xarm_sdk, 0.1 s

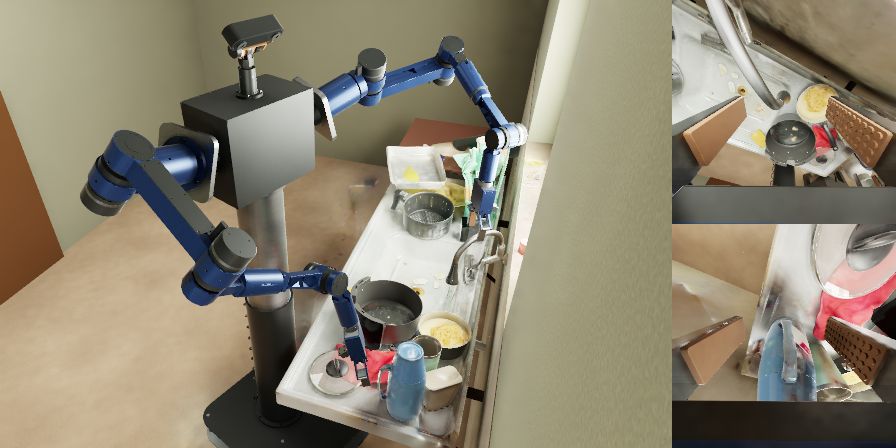R 406 -52 271, 20 14 -97, -68 73 -3, 75. L 418 492 457, -1 -1 -100, 73 -68 0, 75. Base. Camera 947 -799 1397, -54 62 -56, 76 66 0
right.set_servo_cartesian([405.9, -51.7, 270.7, -178.1, 13.7, -136.7])
right.set_gripper_position(844)
left.set_servo_cartesian([417.6, 492.0, 457.2, -179.9, 0.5, 47.2])
left.set_gripper_position(850)
base.move(0.0, 0.0, 0.0)

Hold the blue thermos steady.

right.set_servo_cartesian([408.6, -47.2, 268.9, -177.4, 13.1, -136.4])
right.set_gripper_position(779)
left.set_servo_cartesian([421.4, 483.4, 458.2, -179.7, 0.2, 45.6])
base.move(0.0, 0.0, 0.1)
